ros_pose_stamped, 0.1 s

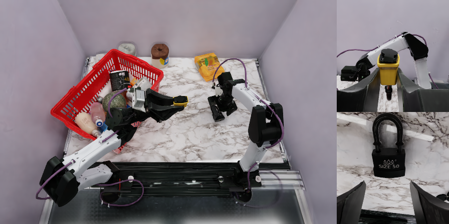R 327 -247 58, 10 3 -99, 28 -96 0, 74. L 179 10 417, 11 -87 48, -99 -12 1, 24. Camera -151 56 973, 47 -2 -88, 0 -100 2
right_pose: {position: {x: 0.3271, y: -0.2471, z: 0.0578}, orientation: {x: -0.988, y: -0.143, z: -0.052, w: 0.006}}
right_gripper: {position: 0.0743}
left_pose: {position: {x: 0.1792, y: 0.0102, z: 0.4169}, orientation: {x: 0.383, y: -0.333, z: 0.641, w: 0.575}}
left_gripper: {position: 0.0245}

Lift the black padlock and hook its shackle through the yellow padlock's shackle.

right_pose: {position: {x: 0.3263, y: -0.2472, z: 0.0372}, orientation: {x: -0.988, y: -0.145, z: -0.056, w: 0.006}}
right_gripper: {position: 0.0740}
left_pose: {position: {x: 0.1792, y: 0.0102, z: 0.4170}, orientation: {x: 0.382, y: -0.333, z: 0.642, w: 0.575}}
left_gripper: {position: 0.0000}
